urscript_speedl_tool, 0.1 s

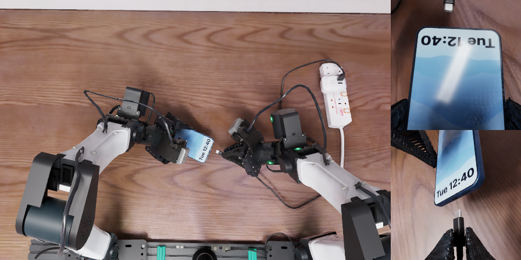R 85 831 220, -79 60 13, 41 35 84, 8. L -28 842 260, 74 67 6, -37 47 -80, 75. Camera 910, 0 95 33, 100 0 0

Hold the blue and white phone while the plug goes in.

speedl(in_tool([0.004, 0.002, 0.000, 0.00, 0.00, 0.00]), a=5) # right
rq_move(255) # right
speedl(in_tool([0.000, 0.000, 0.000, 0.00, 0.00, 0.00]), a=5) # left
rq_move(158) # left
